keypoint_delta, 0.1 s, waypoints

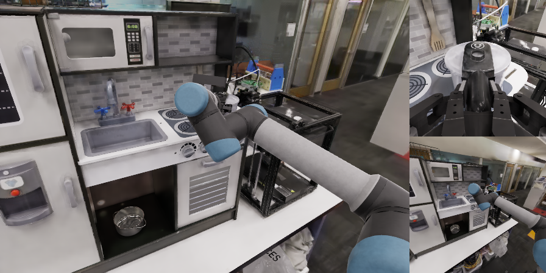R 50 305 762, 26 41 87, 96 0 -29, 29. Camera 920, 2 48 88, 100 -4 0

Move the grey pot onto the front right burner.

R499507501529501491474501507
